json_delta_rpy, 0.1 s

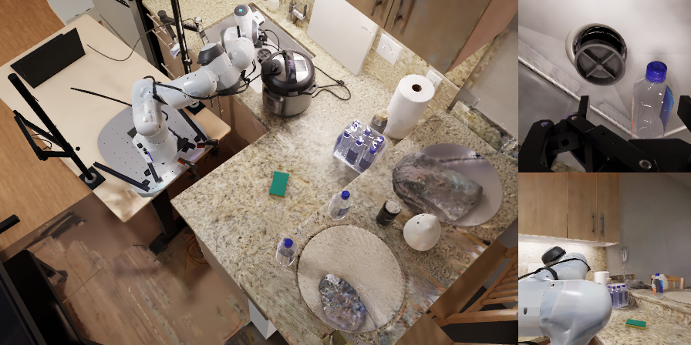R 770 116 130, 37 8 -93, -54 83 -14, 88. Camera -447 -997 1784, 35 31 -89, 67 -74 0

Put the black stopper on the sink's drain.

{"done": true}
